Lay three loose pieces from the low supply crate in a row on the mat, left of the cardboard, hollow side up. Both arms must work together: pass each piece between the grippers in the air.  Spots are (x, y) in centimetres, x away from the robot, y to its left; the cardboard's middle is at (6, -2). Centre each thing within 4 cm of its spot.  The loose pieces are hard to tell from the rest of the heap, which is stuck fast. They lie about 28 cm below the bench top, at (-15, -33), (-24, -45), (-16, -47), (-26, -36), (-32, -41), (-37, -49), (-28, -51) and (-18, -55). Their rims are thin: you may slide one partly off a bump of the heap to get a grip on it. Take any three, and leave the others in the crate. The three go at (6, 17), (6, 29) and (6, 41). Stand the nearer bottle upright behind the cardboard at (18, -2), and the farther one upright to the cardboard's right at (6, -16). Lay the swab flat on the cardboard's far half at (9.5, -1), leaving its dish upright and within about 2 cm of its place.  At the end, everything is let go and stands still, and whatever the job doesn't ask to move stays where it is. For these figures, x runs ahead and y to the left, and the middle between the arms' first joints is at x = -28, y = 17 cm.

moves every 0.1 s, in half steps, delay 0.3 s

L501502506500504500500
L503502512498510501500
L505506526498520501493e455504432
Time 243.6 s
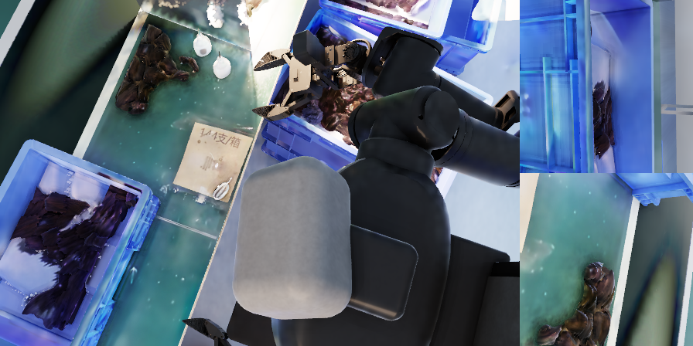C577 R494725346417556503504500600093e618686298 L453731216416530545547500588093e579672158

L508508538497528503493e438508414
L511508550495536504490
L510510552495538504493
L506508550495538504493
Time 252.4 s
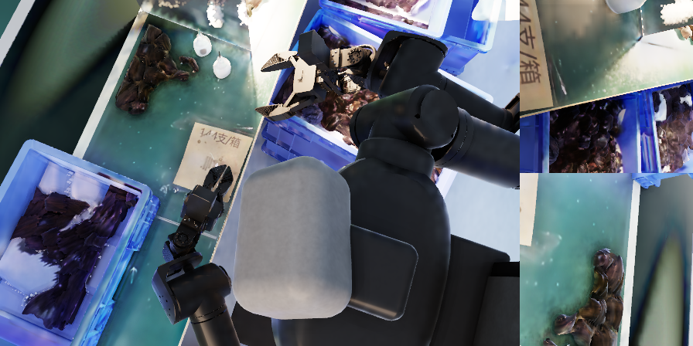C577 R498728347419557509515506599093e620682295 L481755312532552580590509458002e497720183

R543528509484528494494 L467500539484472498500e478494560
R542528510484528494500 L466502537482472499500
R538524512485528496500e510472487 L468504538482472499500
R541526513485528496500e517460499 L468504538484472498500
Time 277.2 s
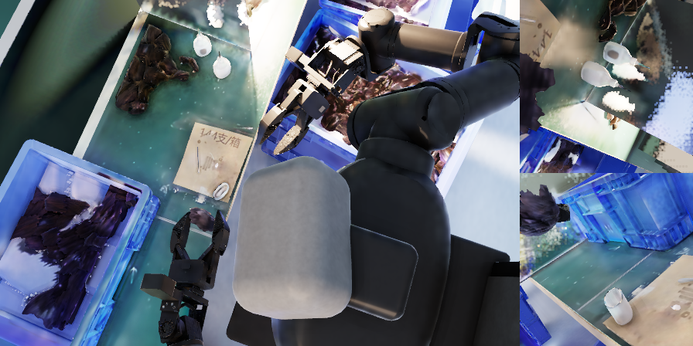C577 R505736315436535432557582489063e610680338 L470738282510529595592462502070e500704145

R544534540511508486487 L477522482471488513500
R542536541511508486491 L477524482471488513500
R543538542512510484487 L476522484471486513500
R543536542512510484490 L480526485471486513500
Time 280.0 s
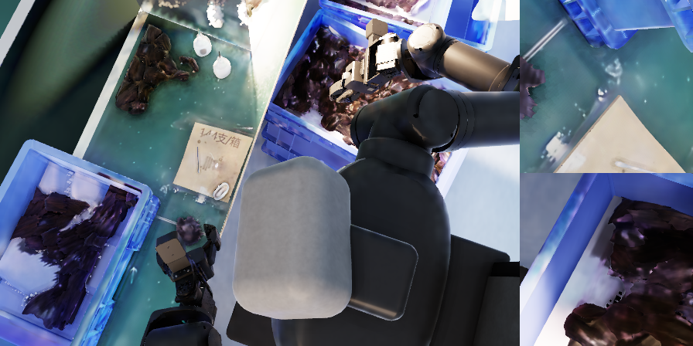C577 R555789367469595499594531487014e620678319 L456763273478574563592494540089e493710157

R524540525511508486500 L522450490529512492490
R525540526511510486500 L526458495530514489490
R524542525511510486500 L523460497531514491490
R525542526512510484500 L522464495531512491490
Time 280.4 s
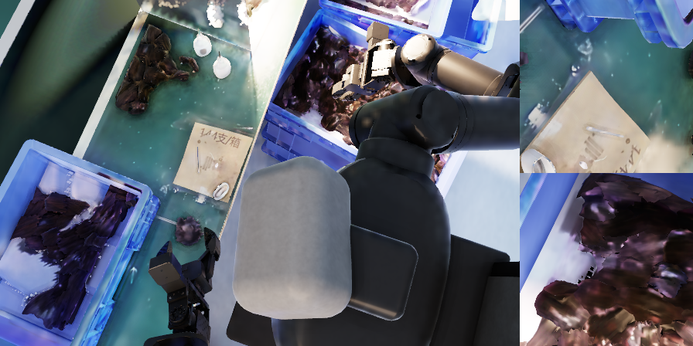C577 R559796372478597509596524484014e619682316 L460751272487563577594482531082e494703145

R524542525513510485500 L524464496530512489491
R519542524511508486500 L523464499530512489492
R522544525510508487500 L520464500531512491495
R519544529510508489500 L517468504531512491500
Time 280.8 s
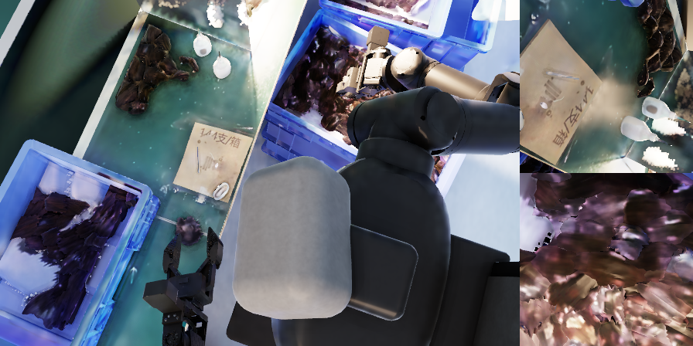C577 R565804378490598519596515478014e616688315 L466741273500542591594470514069e497696137

R520544526510508487500 L517470508532512488500
R516546521510508487500 L515474513532514488500
R511544521509508490500 L514476516530512489500
R506528508505504496500 L503486512519506494500
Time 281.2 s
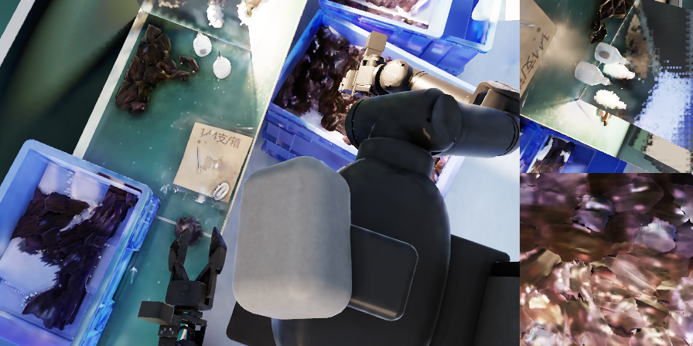C577 R570813384500596527596507473014e611694314 L471733273512519597592462496063e501696136

R505522511503502497500 L505486511517506495500e514528527
R509526516504502494500 L506480513521508493500
R505526515505502496500 L504482514519506494500
R500514511 L501490508512504497500
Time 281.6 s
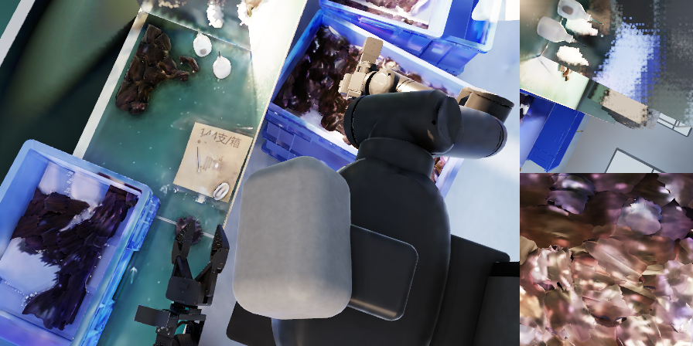C577 R573821387507595532595503469014e605700315 L474728276521500598589458481063e503702142

R502510510501502497500 L503488507512504497500
R502510510 L503484507515506495500
R500508511503500497500 L504486509515506495500
R504506509 L503490507511504495500
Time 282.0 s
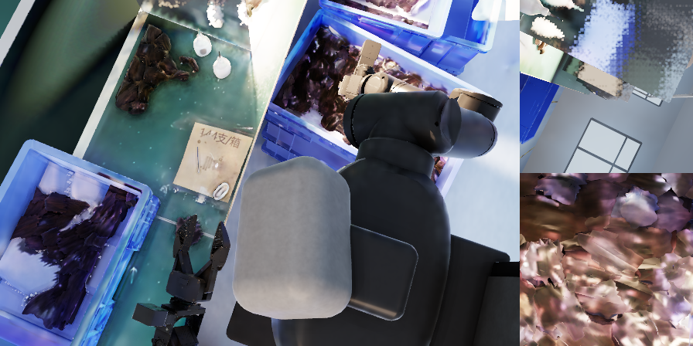C577 R574825388510594533595502468014e602703316 L475725277525488596586457472063e505707147

R501504506 L502494505505502498500
R503504507 L502496504504500500500
R502506510504500498500 L502494504506502499500
R502506510 L502494504507502497500
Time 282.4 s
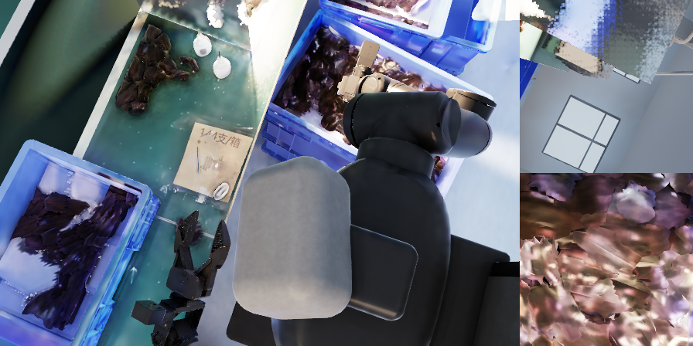C577 R574827389511593534594500467014e600704317 L476723279528479594584457465063e505710151

R500506504e496500511 L500494504505502498500
R502504504 L501496502
R502500504
R502498504
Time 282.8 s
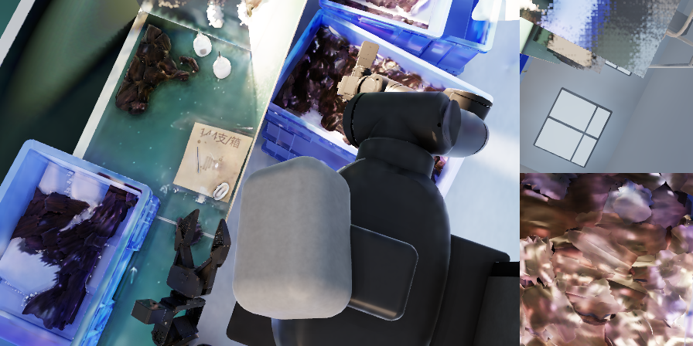C577 R574829390512593535594500467014e599705317 L476722279529475592583458463063e505711152

R502498504
R502498504
R502498504
R502498504
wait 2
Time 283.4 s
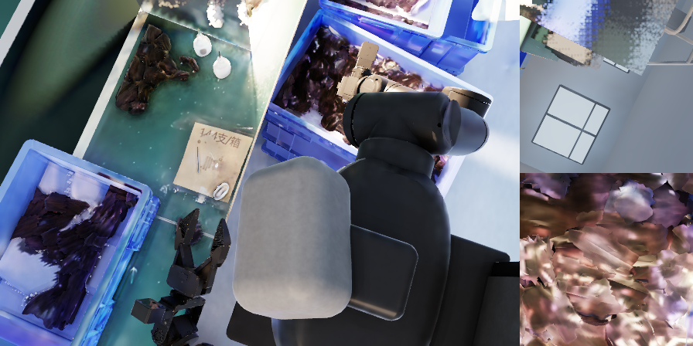C577 R574829390512593535594500467014e599705318 L476722279529474592582458462063e505711153

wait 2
R503506507
R505514515502498499500
R507528532505496498500
R509538542507494497500
R511540539505496498500
